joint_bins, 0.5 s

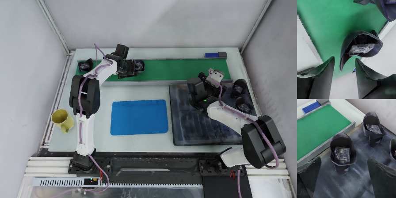R joints 28 81 43 1 65 32, 352 -283 164, 73 -64 -25, -66 -75 3, 84. L joints -17 126 100 -36 4 -111, 512 105 91, 44 -22 -87, 90 11 43, 37. Camera -173 9 950, 50 2 -86, 1 -100 -2

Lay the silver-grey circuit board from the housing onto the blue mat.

128 128 128 128 128 128 255 128 129 129 127 129 129 0
